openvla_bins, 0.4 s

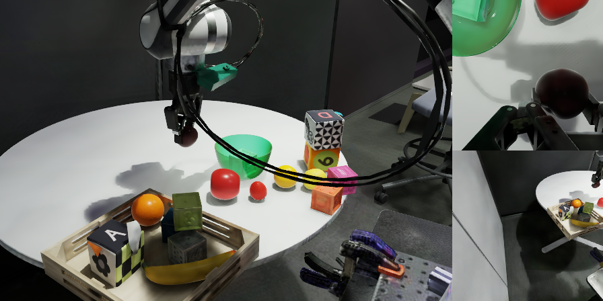R -101 -35 1054, -4 90 43, -43 37 -82, 47. Camera 570, 0 -90 -44

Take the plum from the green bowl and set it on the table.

131 170 142 128 128 127 21
